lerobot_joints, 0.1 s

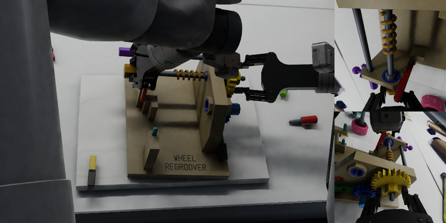R joints 73 45 -113 -59 56 -47 38, 506 -120 119, 20 93 -30, 89 -5 45, 38. L joints -113 6 132 -89 -73 57 -11, 511 74 128, 44 17 -88, -90 5 -44, 24. Camera 2 203 750, 55 -23 -81, -12 -97 19
{"right_j1.pos": 73.3, "right_j2.pos": 44.6, "right_j3.pos": -112.8, "right_j4.pos": -59.0, "right_j5.pos": 56.1, "right_j6.pos": -47.0, "right_j7.pos": 38.3, "right_grip.pos": 53, "left_j1.pos": -113.3, "left_j2.pos": 6.1, "left_j3.pos": 131.8, "left_j4.pos": -88.7, "left_j5.pos": -73.1, "left_j6.pos": 57.3, "left_j7.pos": -11.1, "left_grip.pos": 33}

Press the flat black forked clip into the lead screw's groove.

{"right_j1.pos": 73.8, "right_j2.pos": 46.5, "right_j3.pos": -112.9, "right_j4.pos": -59.3, "right_j5.pos": 56.9, "right_j6.pos": -47.7, "right_j7.pos": 40.2, "right_grip.pos": 55, "left_j1.pos": -113.3, "left_j2.pos": 6.1, "left_j3.pos": 131.8, "left_j4.pos": -88.7, "left_j5.pos": -73.1, "left_j6.pos": 57.3, "left_j7.pos": -11.1, "left_grip.pos": 0}
